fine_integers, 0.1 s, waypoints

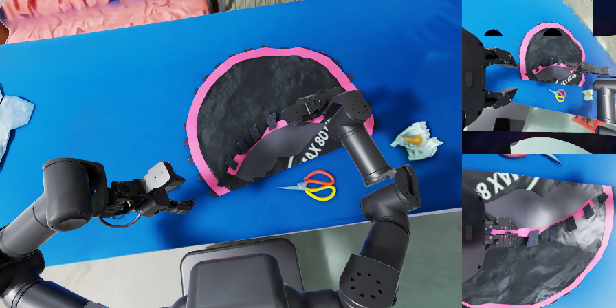R 581 -285 42, 15 25 -96, 95 22 20, 9. L 314 111 258, 18 -45 -88, -94 -35 -1, 59. Camera 151 -26 1076, 30 -1 -95, -13 -99 -3
58062,-28477,4235,-18870,-24230,-4504,938,31378,11104,25841,22999,-15989,5968,5925

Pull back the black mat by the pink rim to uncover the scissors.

57991,-28484,3775,-18863,-24224,-4459,3970,31364,11021,25850,22963,-15990,5939,6001
